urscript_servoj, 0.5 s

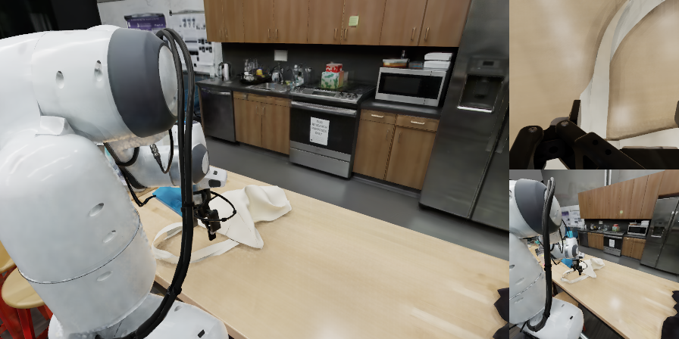R joints 14 -8 19 -146 2 139 45, 375 242 64, 0 -2 -100, 23 97 -2, 88. Camera -125 -284 617, 75 50 -44, 54 -84 -4
servoj([0.2432, -0.1401, 0.3397, -2.5432, 0.0282, 2.4247, 0.7841])
rq_move(0)

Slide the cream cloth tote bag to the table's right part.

servoj([0.2347, -0.1779, 0.3181, -2.4995, 0.0600, 2.3516, 0.7403])
